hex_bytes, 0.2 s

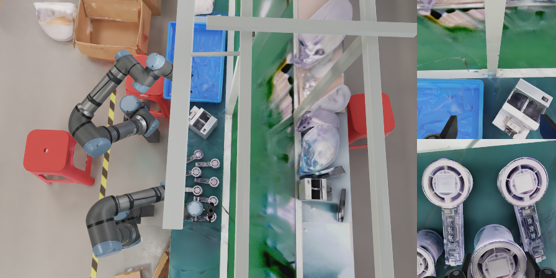R -64 2042 19, 0 100 0, -12 0 -99, 59. L -88 1683 653, 50 87 -2, -5 0 -100, 88. Camera 2127, 0 98 21, 100 0 0

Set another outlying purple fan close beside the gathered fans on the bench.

8017FF895800800800C73800800800800800800001
